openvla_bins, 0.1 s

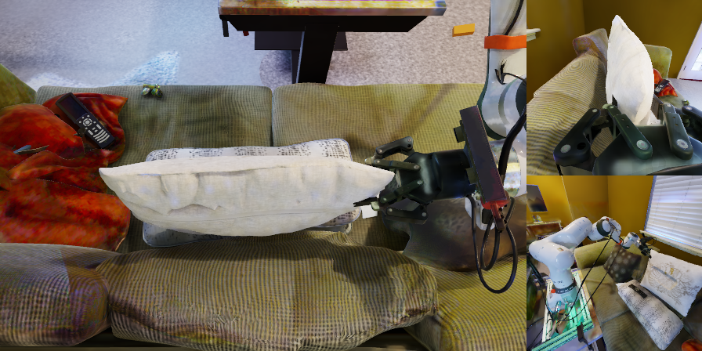R 153 17 585, -97 13 22, -3 -92 39, 52. Camera 982, 0 -45 -89

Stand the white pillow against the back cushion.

128 128 128 128 128 128 42
